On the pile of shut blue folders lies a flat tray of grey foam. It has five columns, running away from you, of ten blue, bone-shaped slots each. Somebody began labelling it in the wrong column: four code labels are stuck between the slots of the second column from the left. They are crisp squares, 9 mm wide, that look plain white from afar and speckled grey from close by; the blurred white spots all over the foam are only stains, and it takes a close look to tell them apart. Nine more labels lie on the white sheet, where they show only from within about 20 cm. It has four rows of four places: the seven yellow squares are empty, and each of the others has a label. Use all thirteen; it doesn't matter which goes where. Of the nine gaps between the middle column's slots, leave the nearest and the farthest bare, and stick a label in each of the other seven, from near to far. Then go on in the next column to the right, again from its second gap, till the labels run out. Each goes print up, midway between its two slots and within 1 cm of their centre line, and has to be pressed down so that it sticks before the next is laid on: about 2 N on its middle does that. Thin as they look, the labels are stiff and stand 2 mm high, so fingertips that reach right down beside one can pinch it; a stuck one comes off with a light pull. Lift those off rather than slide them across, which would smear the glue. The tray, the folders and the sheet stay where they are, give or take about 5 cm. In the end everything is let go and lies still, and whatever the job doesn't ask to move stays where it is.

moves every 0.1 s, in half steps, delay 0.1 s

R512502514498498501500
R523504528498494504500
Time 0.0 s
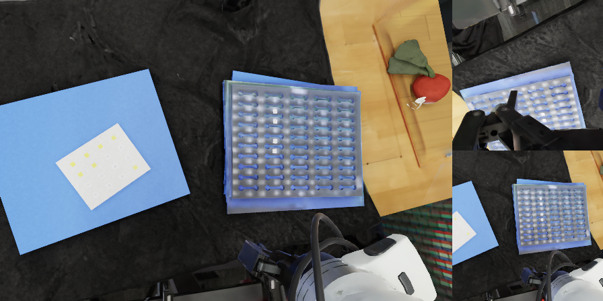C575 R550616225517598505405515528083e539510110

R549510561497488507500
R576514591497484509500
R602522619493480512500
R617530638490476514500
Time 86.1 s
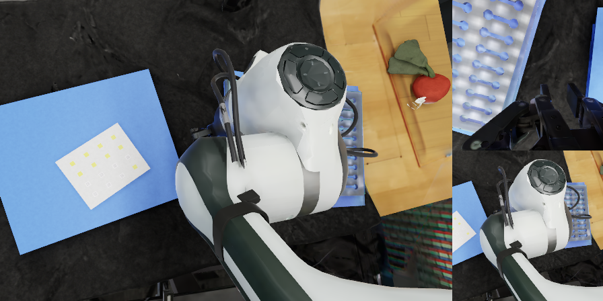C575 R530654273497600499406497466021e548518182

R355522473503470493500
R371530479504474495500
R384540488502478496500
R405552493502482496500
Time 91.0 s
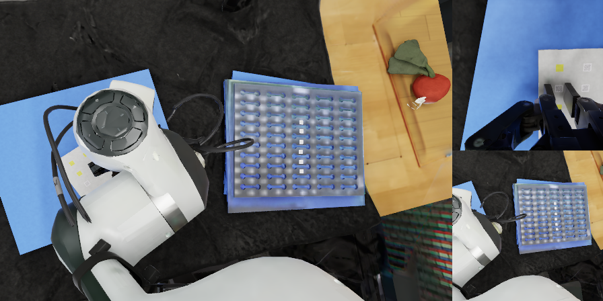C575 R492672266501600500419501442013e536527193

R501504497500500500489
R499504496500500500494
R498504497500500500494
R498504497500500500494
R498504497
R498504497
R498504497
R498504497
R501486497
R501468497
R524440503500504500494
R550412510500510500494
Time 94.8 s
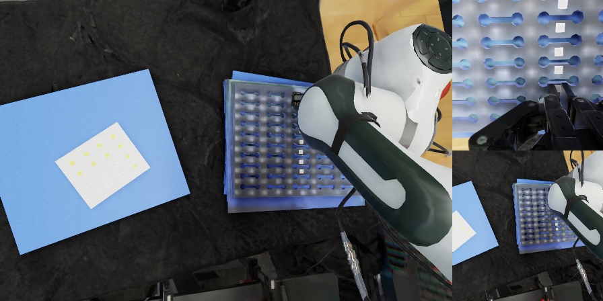C575 R586666290501600500400501503006e564532196

R499494498
R498496497
R498496497
R498498497
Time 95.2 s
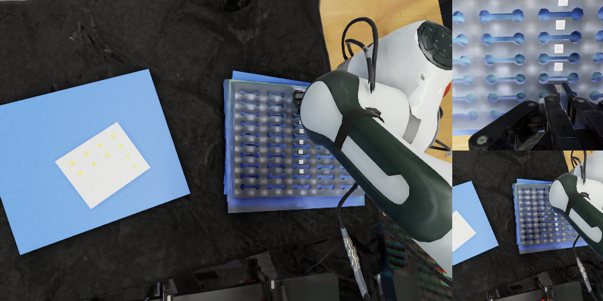C575 R586665291500600500400500502006e565533197

R498498497
hold
hold
R499498498500500500514
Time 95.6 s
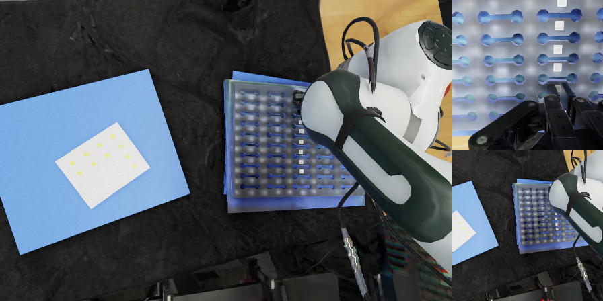C575 R585665290500600499400500502006e565533197

R499498498500500500505
R501498497500500500510
hold
hold
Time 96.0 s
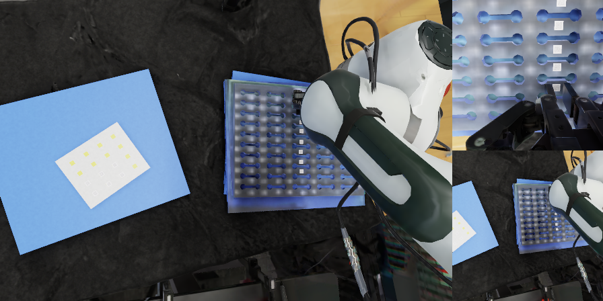C575 R585665290500600499400500502014e565533197

hold
hold
hold
R499498498500500500484
R499498498500500500484
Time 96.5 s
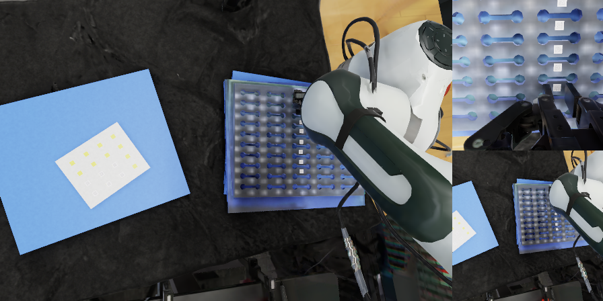C575 R585665290500600499400500502015e565533197

R499498498500500500486
hold
R499504498
R500510500
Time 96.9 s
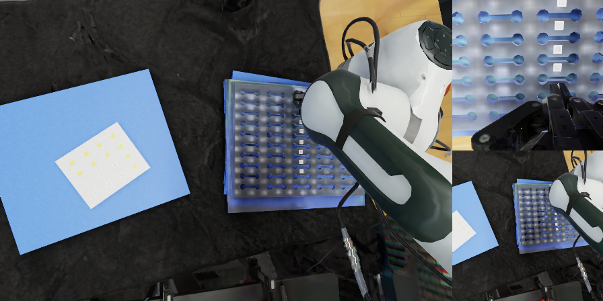C575 R585665290500600499400500502000e565533197

R500514500
R500520500
R500526500
R501528502
R501534502
R501540502
R502542503
R502548503
R500500500
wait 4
R497484499
R494466499
R458450487500492500500
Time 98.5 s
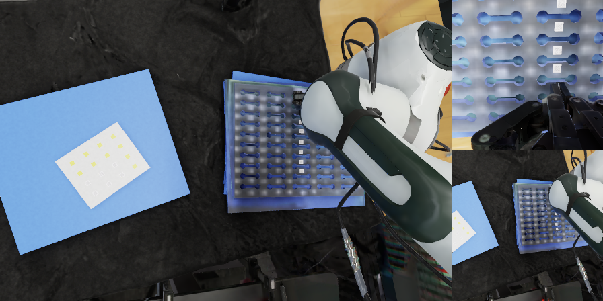C575 R585665290500600499400500502000e565532196

R423438474500486500500
R373442456500478500521
R340450442499472498521
R319464432498466497518
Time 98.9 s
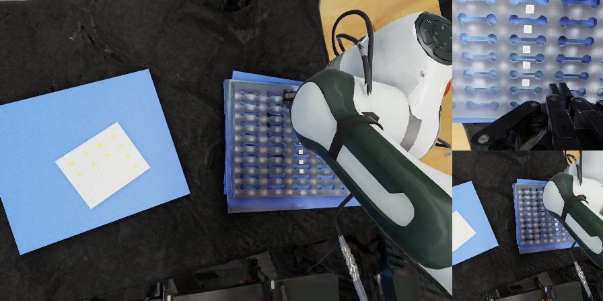C575 R573658289498600500400498495007e561527192

R314474428499466496509
R320484429501466494500
R327492434504466495500
R332502441506468494500
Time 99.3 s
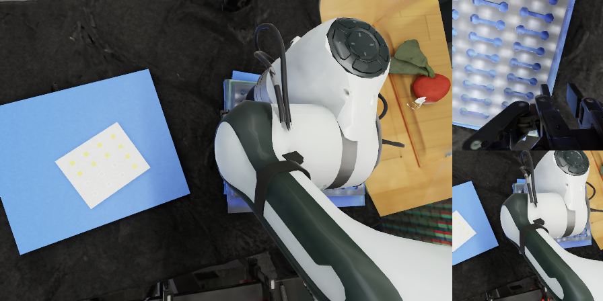C575 R542654279497600497403496475021e552520186

R335508446507468493500
R339518452510470493500
R344522459510470493500
R360530465509474496500
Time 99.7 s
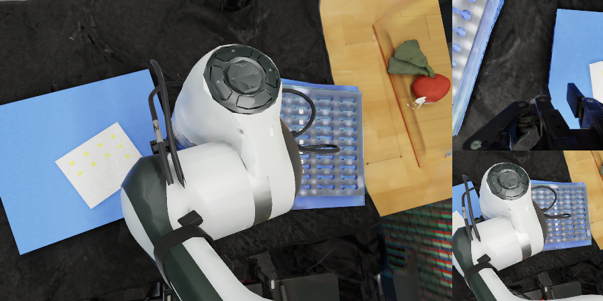C575 R514655269498600496409497458021e544518183

R373536474508476497500
R394546484508482497500
R406556492508484497500
R428566504507490500500
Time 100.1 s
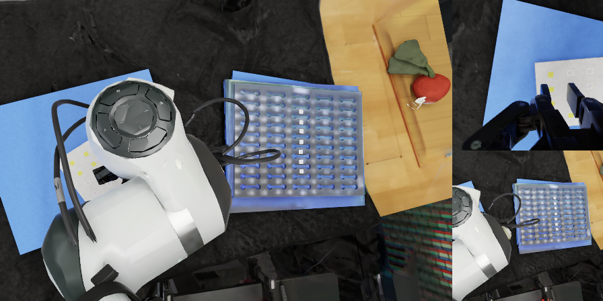C575 R495658261500600497416498446021e538519183

R443572516507494500500
R464568526507498500500
R477560534507500500500
R485548539507502500500
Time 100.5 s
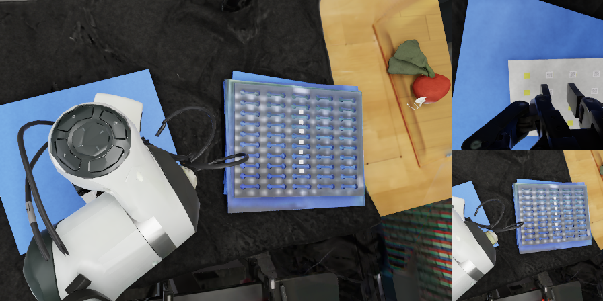C575 R487665258500600497419498442021e536522187

R488538539506502498500
R491520530506502498500
R494508520508502497500
R495504518508502497500
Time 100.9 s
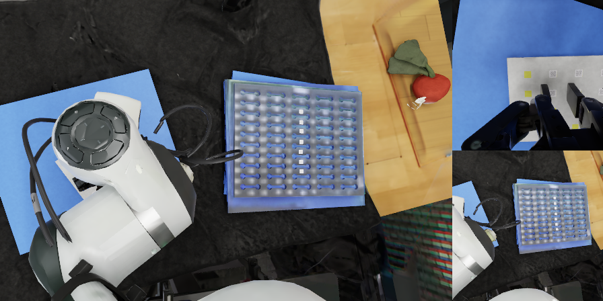C575 R487670259499600496419497442021e535525191

R497504517508502497500
R497504517508502497500
R497504517508502497500
R497504517508502497500
R497504517508502497500
R495504515506502498500
R498504511
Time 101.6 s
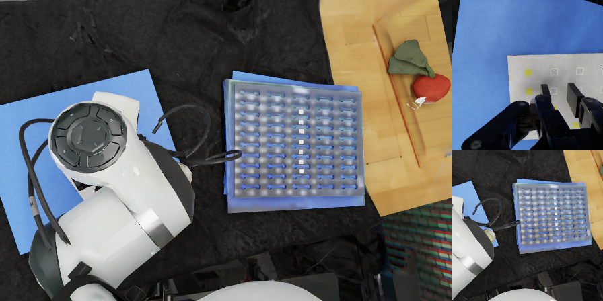C575 R486670260500600498419499442021e535526191

R498504508
R500504507
R499504506
R498504504
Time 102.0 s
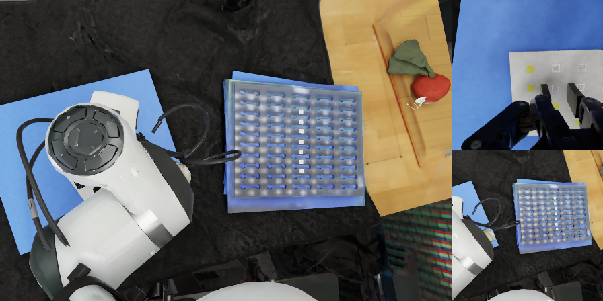C575 R486670261501600500418500442021e534526191

R498504501
R497504499
hold
hold
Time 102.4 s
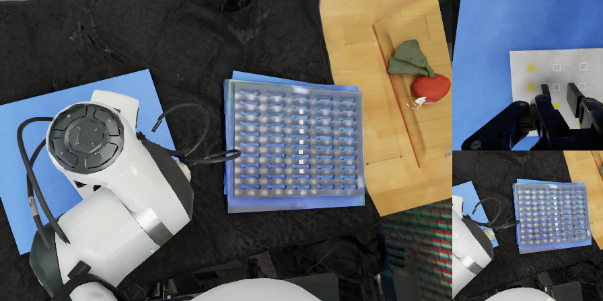C575 R486670262500600500418500443021e534526191

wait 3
R500504500
R500510500
R500512500
R500516500
R501520502
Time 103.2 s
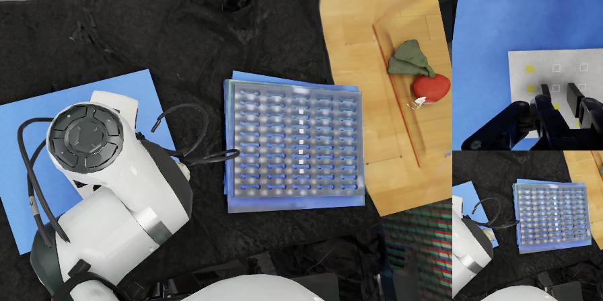C575 R486671261500600499418500442021e534527192

R501518502
R500500500
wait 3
R500502500500500500493
R500504500500500500493
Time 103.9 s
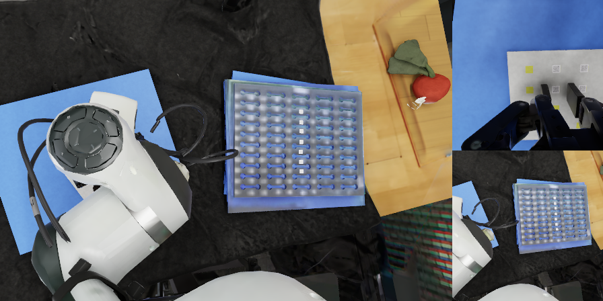C575 R486672261500600499419500442020e534527192

R500504500500500500481
R502504499500500500486
R502504499500500500489
R502504499500500500494
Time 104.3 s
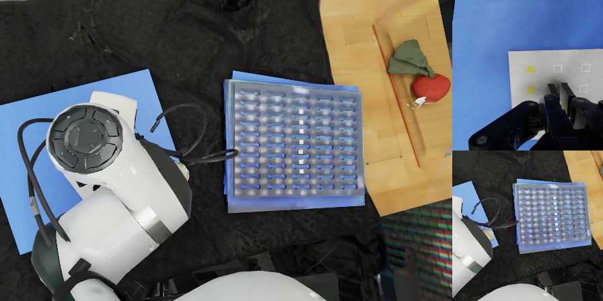C575 R486672262500600500419500442006e534527192

R502504499500500500494
R502504499500500500494
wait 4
R502486499
R502468499
R529440497500504500494
R559412495500510500494
R614404487497518499494
R661404471494524499494
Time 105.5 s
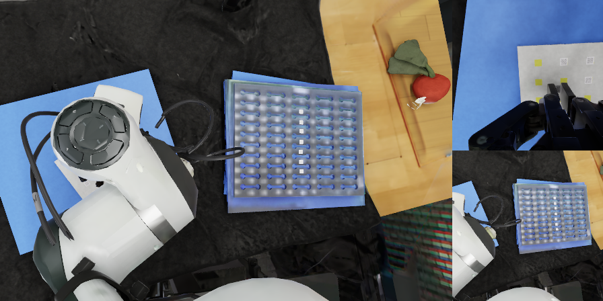C575 R489667264500600502417501445006e536525190

R692420460494526499494
R702434454494528499494
R704450450496528501494
R699458450496528501494
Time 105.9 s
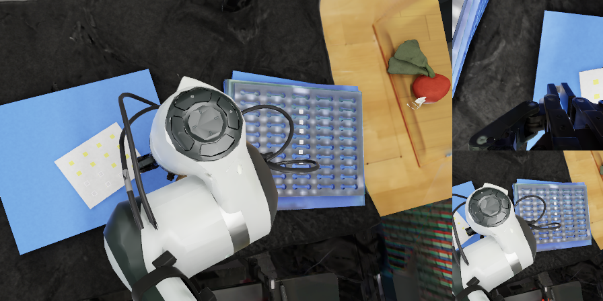C575 R516658265501600502409501458006e544517181

R693466452497528502494
R689472457497528502494
R684480460498528504494
R682486464498528504494
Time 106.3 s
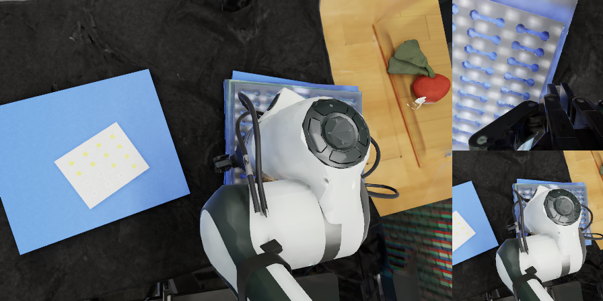C575 R548655262502600501403502474006e550513174

R672492466498528504494
R662498470499526506494
R643504478499524506494
R630510486500522507494
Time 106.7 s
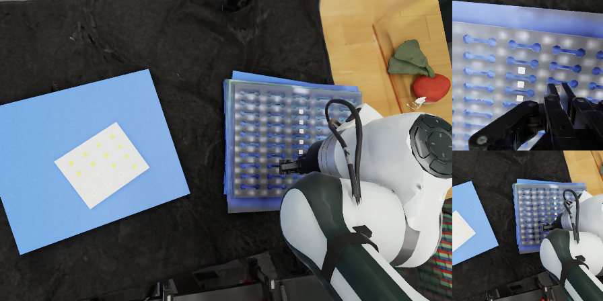C575 R573655259503600500401502488006e556513173

R609520495500518507494
R594528501500514507494
R567538504500510507494
R546546508502506506494
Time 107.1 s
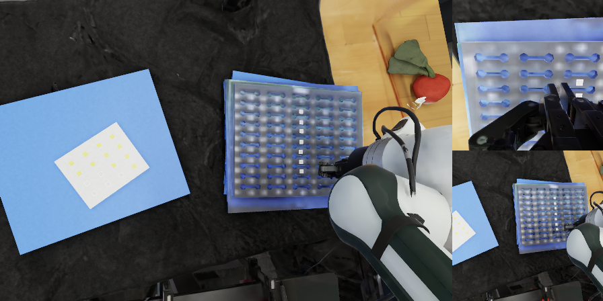C575 R595658256502600499400502500006e562515175

R523542509502502506494
R507538510
R500524507
R497512502
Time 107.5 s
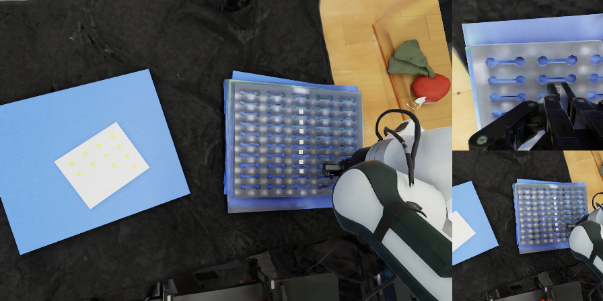C575 R600664256502600499400502503006e565519179

R497502502
R497496502
R497494502
R497494502
R497496502
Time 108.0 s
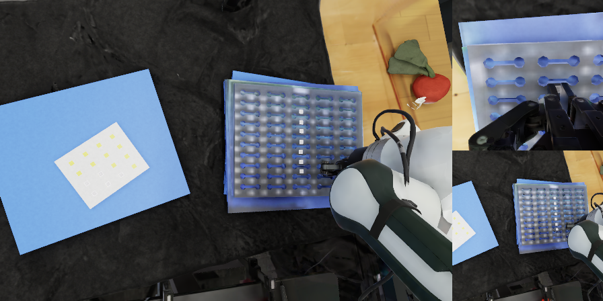C575 R599666256502600499400502503006e566519180

R498496501
R497496499
R497496499
R497496499
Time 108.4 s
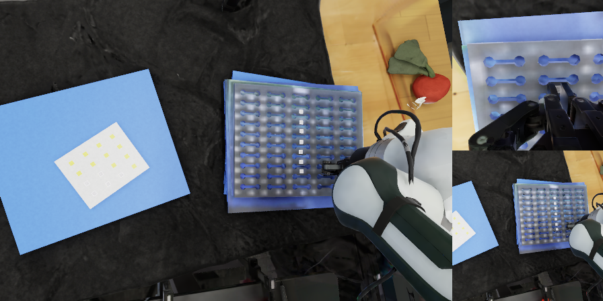C575 R600665257500600500400500502006e566519180

R496496498
R496496498
R498496497
R498496497
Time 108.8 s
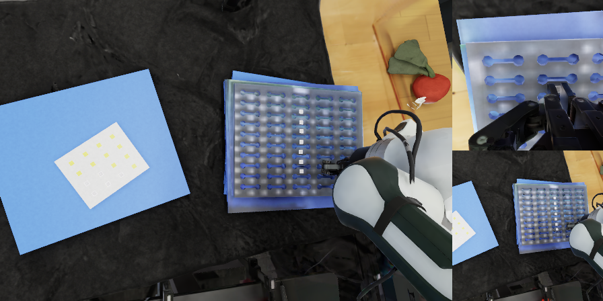C575 R599665257499600500400499502006e566519180

R499496498
R498498497
R499498496
R499498496
R499500496
R498500497
R498500497
R498500497
R498500497
R498500497
R498500497
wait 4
R500500500500502500514
R500500500500502500505
R500500500500502500510
hold
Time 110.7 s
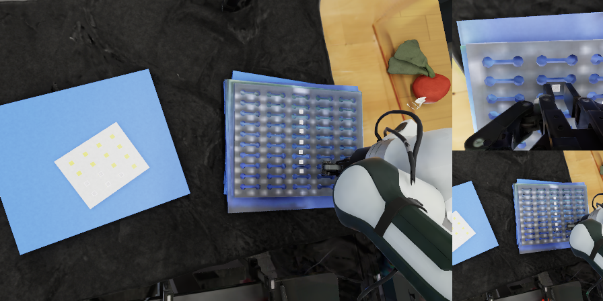C575 R599665256499600500400499502013e566519180

hold
hold
hold
hold
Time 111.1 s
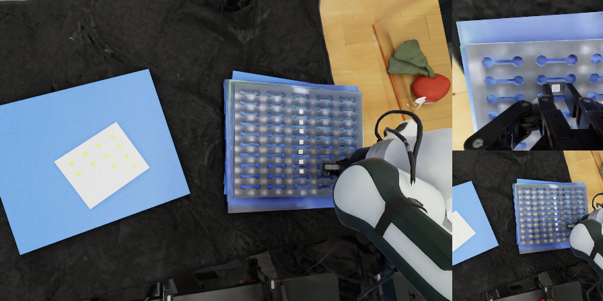C575 R599665256499600500400499503016e566519180

R500500500500500500484
R500500500500500500484
R500500500500500500486
hold
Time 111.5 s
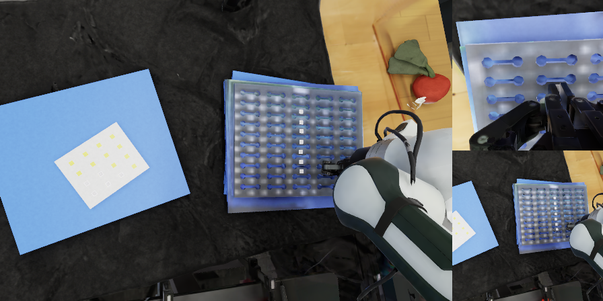C575 R599665256499600500400499503002e566519180

R500506500
R501512502
R501514502
R502520503
R503526505
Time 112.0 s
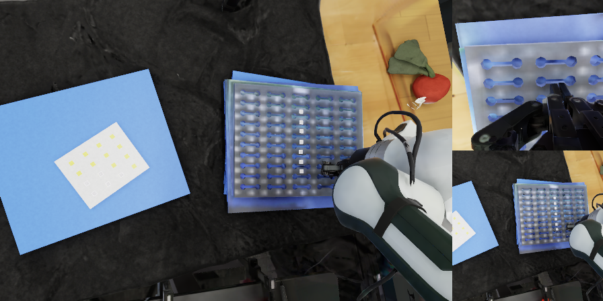C575 R599665256499600499400499503000e566519180

R504528507
R504534507
R504538507
R504542507
R505548508
R505554508
R500500500
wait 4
R497486499
R494468502
R455452501500492500500
R417442502498486501500
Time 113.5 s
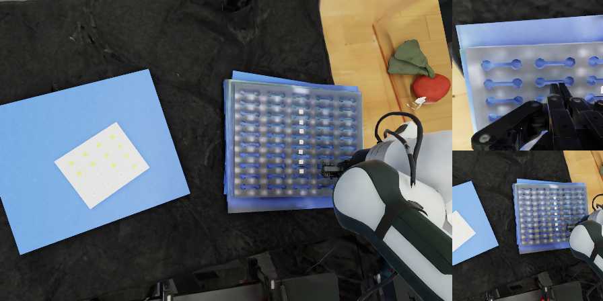C575 R598664256499600500400499503000e565518178

R364444501498480501521
R330450499500474500521
R310464495499472498518
R305474491499470498510
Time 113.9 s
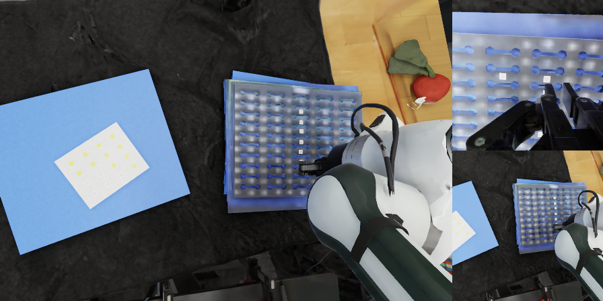C575 R579657257498600500400498492015e558514173

R310482491501470497500
R316488494501468497500
R321494498499468496500
R323500504501468494500
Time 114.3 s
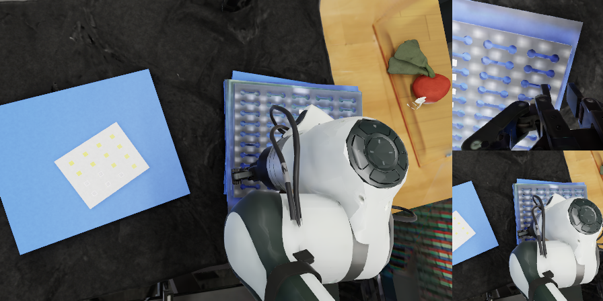C575 R547654256498600499403498477021e550511170

R322506507501468494500
R320512510502468496500
R326522519501468497500
R330532525501470497500
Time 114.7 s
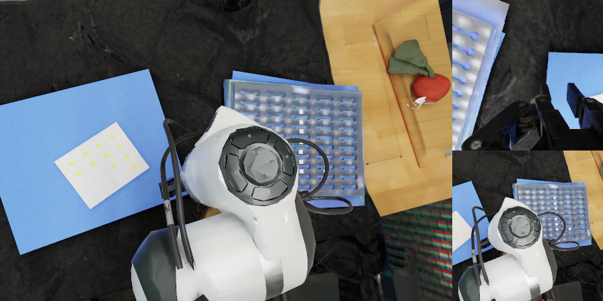C575 R521654254499600499407499463021e544511169

R345542530499474498500
R356550532499476498500
R378556532499478498500
R392560533499482498500
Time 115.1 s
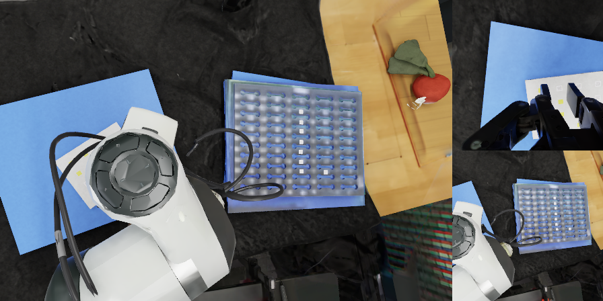C575 R496656253499600500413500450021e539515176

R418566532499486498500
R437570534499490498500
R461566535501494497500
R476562537
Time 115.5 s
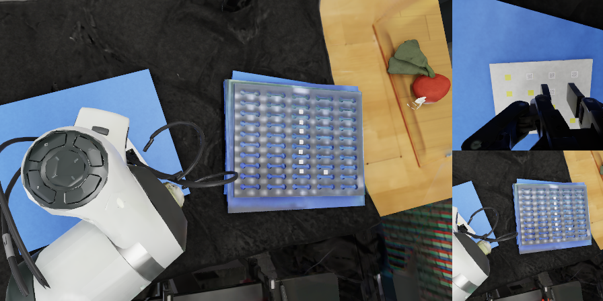C575 R482664254500600499418499443021e534521185

R485550539
R488540539
R491524530
R496510519506496501500
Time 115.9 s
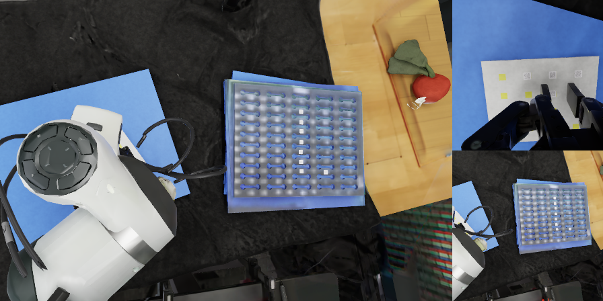C575 R481669255500600497418499443021e533525189

R496508519506496501500
R496508519506496501500
R498508518506496501500
R498508518506496501500
R498508518506496501500
R498508516
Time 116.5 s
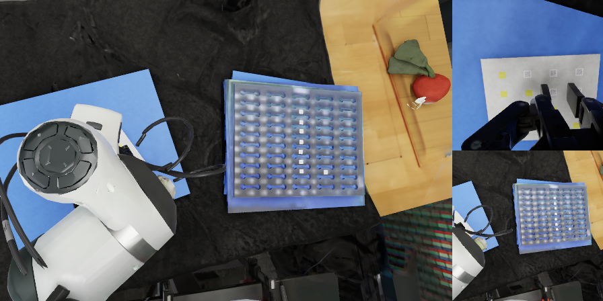C575 R480669256500600498418499443021e533525190

R498508511
R498508508
R496508505
R496504505
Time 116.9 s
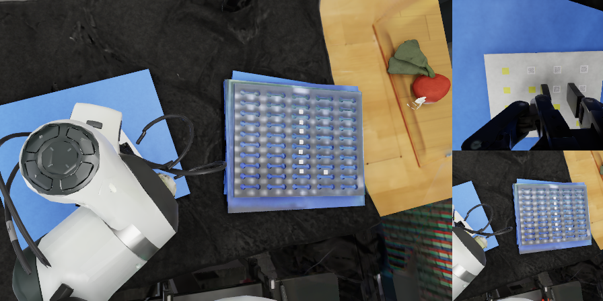C575 R481670257500600500419500442021e533525190

R495502503
R497500502
hold
hold
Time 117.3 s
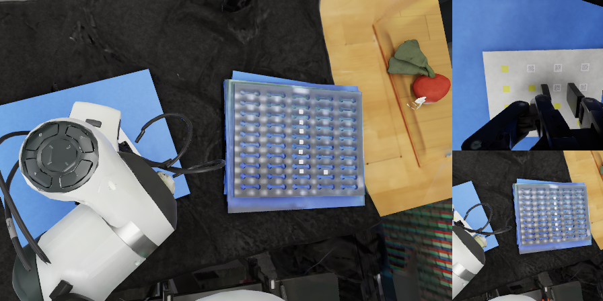C575 R480671257500600500419500442021e533526191

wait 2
R502504499
R501510497
R499512498
R499516498
R497518499
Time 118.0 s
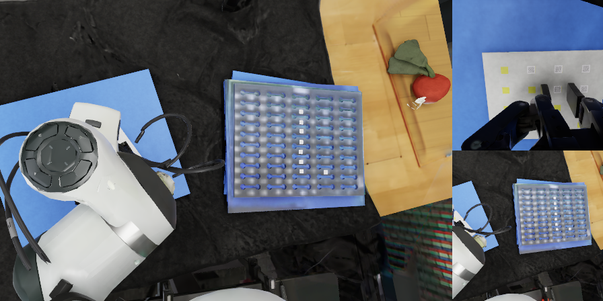C575 R480672257500600499419500441021e532526191

R497518502
R500500500
hold
hold
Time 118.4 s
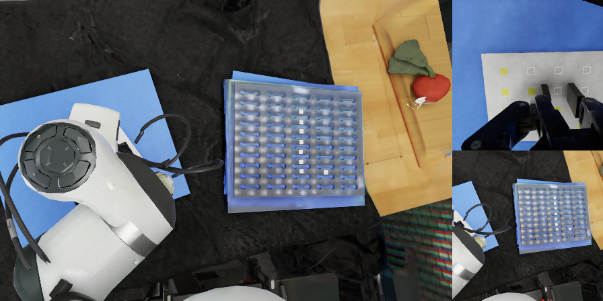C575 R480672257501600499419500441021e532527191

hold
R500502500500500500493
R500504500500500500493
R500504500500500500481
R501504497500500500486
R501504497500500500489
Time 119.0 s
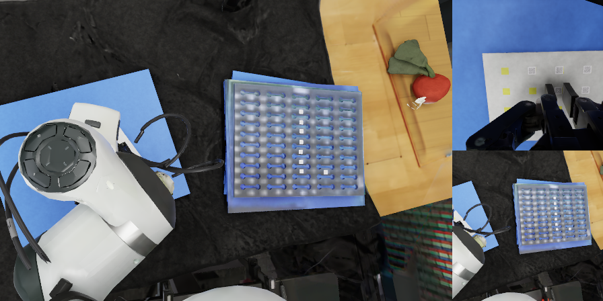C575 R480672257501600500419500441011e532527191

R501504497500500500494
R501504497500500500494
R501504497500500500494
R501504497
R501504497
R501504497
R501504497
R501486497
R501470497
R525444498500504500494
R549418499500508500494
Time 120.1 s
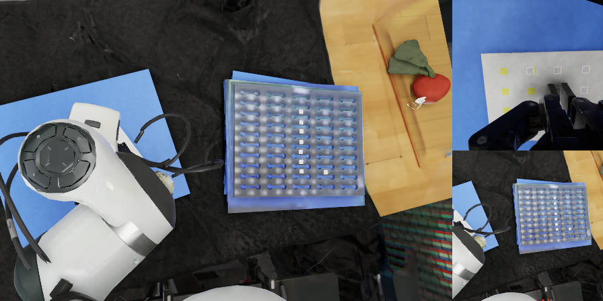C575 R480672258501600500419500442006e533526191

R602406498498516501494
R645402491497520499494
R677414482494524499494
R690426476494524499494
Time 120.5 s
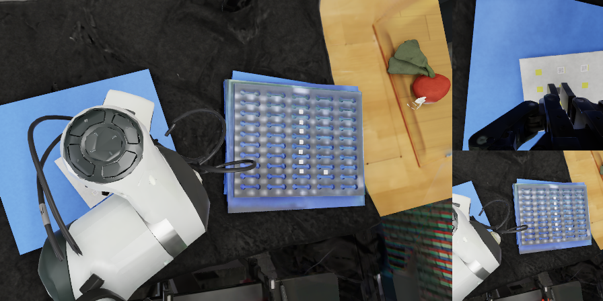C575 R493663262500600502414501449006e538521186

R690440473494526499494
R688450472494526499494
R683458473496526501494
R680462475497526502494
